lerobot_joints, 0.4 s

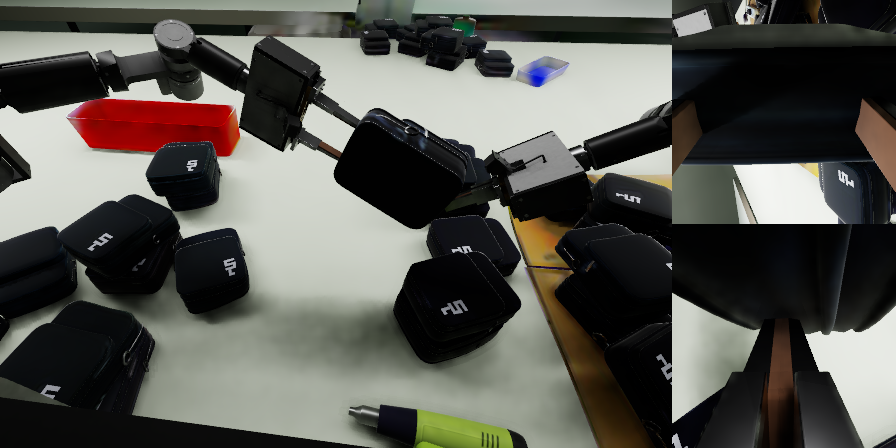R joints -2 52 8 -99 120 50 -26, 526 -136 256, 2 82 -57, 97 -14 -18, 0. L joints -11 68 8 -75 18 -53 -18, 567 41 335, -20 -90 -40, 8 39 -92, 61. Torso joints 474. Base. Head 6 47. Camera 132 8 612, 68 8 -73, 11 -99 0
{"right_j1.pos": -2.1, "right_j2.pos": 52.1, "right_j3.pos": 8.3, "right_j4.pos": -98.5, "right_j5.pos": 120.1, "right_j6.pos": 49.9, "right_j7.pos": -25.8, "right_grip.pos": 0, "left_j1.pos": -10.6, "left_j2.pos": 68.2, "left_j3.pos": 7.8, "left_j4.pos": -75.5, "left_j5.pos": 18.4, "left_j6.pos": -52.9, "left_j7.pos": -17.6, "left_grip.pos": 83, "t1.pos": 473.9, "forward.pos": 0.0, "left.pos": 0.0, "turn_left.pos": 0.0, "pan.pos": 6.0, "tilt.pos": 47.0}

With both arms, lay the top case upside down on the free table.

{"right_j1.pos": -2.1, "right_j2.pos": 52.2, "right_j3.pos": 8.4, "right_j4.pos": -98.5, "right_j5.pos": 120.2, "right_j6.pos": 49.6, "right_j7.pos": -25.7, "right_grip.pos": 0, "left_j1.pos": -10.6, "left_j2.pos": 68.4, "left_j3.pos": 7.9, "left_j4.pos": -75.6, "left_j5.pos": 18.4, "left_j6.pos": -52.8, "left_j7.pos": -17.6, "left_grip.pos": 82, "t1.pos": 473.9, "forward.pos": 0.0, "left.pos": 0.0, "turn_left.pos": 0.1, "pan.pos": 6.0, "tilt.pos": 47.0}
